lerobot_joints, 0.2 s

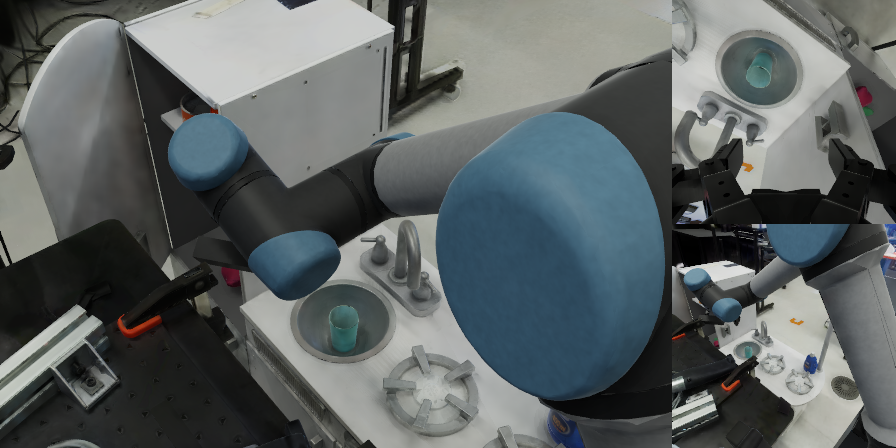R joints -177 -52 92 -144 -115 -128, 709 65 221, 24 -41 -88, 80 60 -6, 68. Camera 118 403 914, 58 -41 -70, -58 -81 0
{"j1.pos": -177.1, "j2.pos": -52.3, "j3.pos": 92.3, "j4.pos": -144.3, "j5.pos": -115.3, "j6.pos": -128.3, "grip.pos": 80}

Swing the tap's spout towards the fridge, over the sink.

{"j1.pos": -183.5, "j2.pos": -54.1, "j3.pos": 102.7, "j4.pos": -155.9, "j5.pos": -110.3, "j6.pos": -137.5, "grip.pos": 80}
